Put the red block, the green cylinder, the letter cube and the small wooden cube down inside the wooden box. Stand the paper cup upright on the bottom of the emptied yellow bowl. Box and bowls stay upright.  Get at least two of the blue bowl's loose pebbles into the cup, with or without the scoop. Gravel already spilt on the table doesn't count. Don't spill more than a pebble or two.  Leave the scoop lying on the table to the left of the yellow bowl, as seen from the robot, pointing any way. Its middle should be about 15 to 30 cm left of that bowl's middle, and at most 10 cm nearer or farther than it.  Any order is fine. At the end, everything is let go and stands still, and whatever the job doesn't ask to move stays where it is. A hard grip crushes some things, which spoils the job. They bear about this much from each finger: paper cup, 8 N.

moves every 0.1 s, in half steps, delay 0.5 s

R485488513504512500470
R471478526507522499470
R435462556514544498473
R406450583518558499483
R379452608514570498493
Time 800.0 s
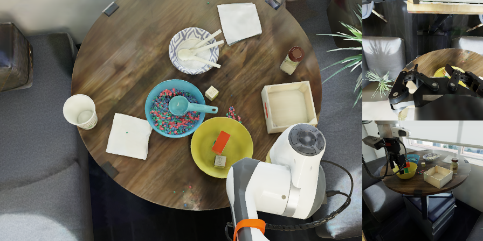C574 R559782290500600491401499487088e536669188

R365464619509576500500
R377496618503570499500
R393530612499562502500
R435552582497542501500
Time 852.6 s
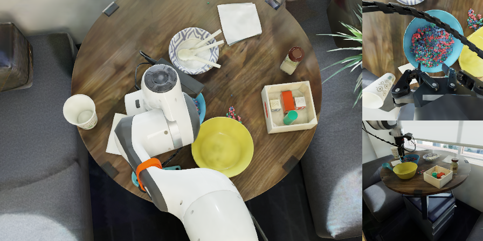C574 R488794332497600499582502443071e525682227

R504498495
R504498495
R502498496
hold
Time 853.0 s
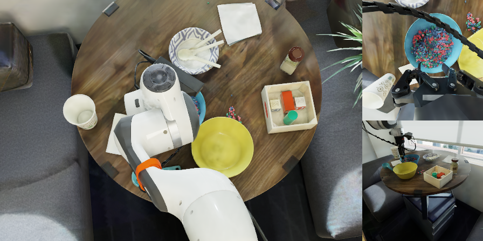C574 R489793333499600500583501444071e525682227

hold
hold
R502512501
R503524503
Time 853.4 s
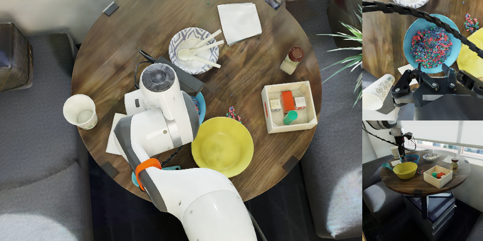C574 R489793332500600500582500443071e525682227

R501524503
R500522504
R498518504
R496516505
R496514505
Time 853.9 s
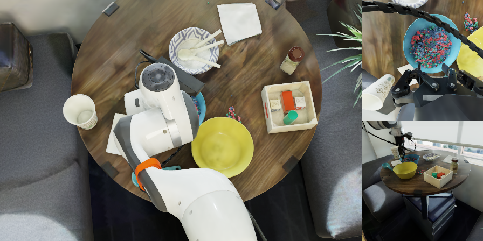C574 R489793332500600500582500443071e525682228

R496512505
R498524505
R498534505
R498540504
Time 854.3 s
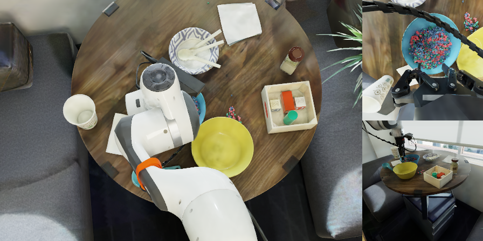C574 R490794332501600499582499442071e525682228

R499544502
R500532500
R500518500
R501506498
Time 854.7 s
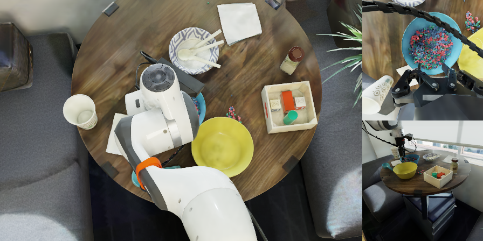C574 R489796332500600499582499443071e525683229

hold
hold
hold
R502496496502500501488
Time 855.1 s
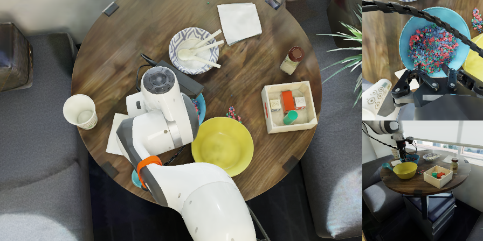C574 R489802333500600499582499443071e525684231

R502494496502500501488
R502492495500500500478
R504494491498500499488
R503494493498500499477
R502496490498500499487
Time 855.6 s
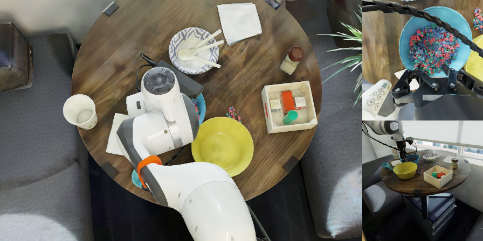C574 R489802333500600499582500443070e525685232

R502496490498500499460
R500496489498500499463
R500498489498500499466
R501498487498500499474
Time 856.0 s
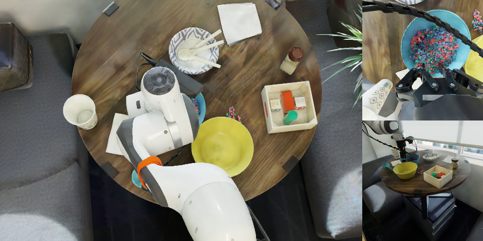C574 R489801334500600501582500443047e525684231

R501500487497500501483
R501500487497500501486
R501500487497500501487
R500500489497500501487
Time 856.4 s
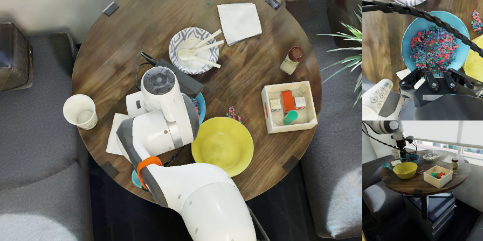C574 R489800334500600501582501443017e525684231

R502500490
R501500494
R500500496
hold
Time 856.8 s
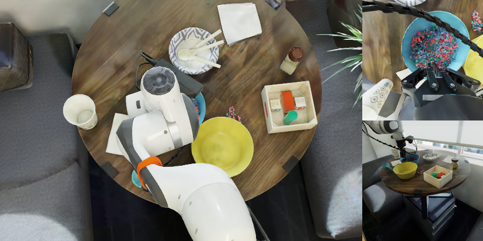C574 R489800334500600501582501443014e525684231

hold
R502478496
R502456495
R502424496
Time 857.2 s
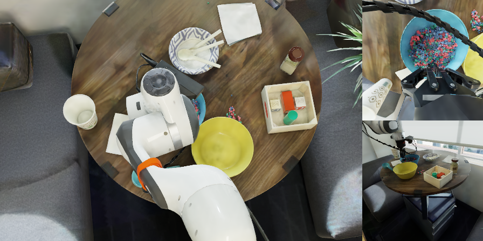C574 R489800333500600501582500443014e525684230

R501396503
R487368510
R472348518
R428374525
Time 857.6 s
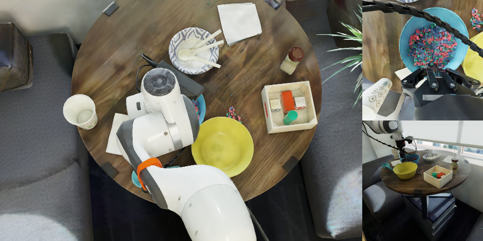C574 R489800332500600499582500442014e525683229

R388406531
R354448533
R337478536
R334496544
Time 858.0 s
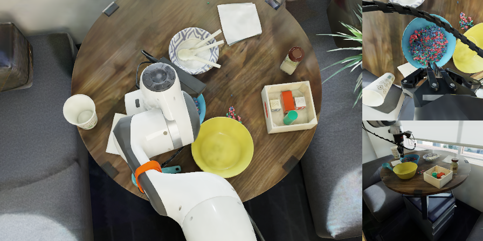C574 R489785330500600499581499441014e524680224

R337502552
R340502558
R340498560
R350502560
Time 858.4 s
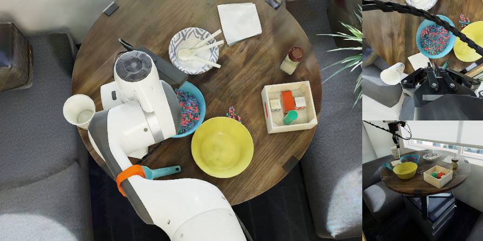C574 R472772330499600500582501443014e521680224

R359506560
R398526555
R435542552
R469538545
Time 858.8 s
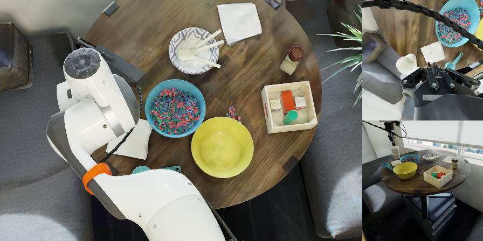C574 R451772330499600499583500444014e514686230

R488524541503504497490
R493506536505504498490
R494496532505504498490
R494494528505504498490
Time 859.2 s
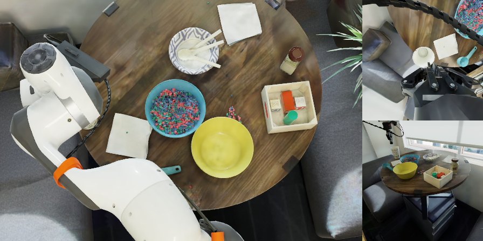C574 R431774333499600498583500444013e505696238

R495496526505504498490
R493500525
R491500520
R493496515
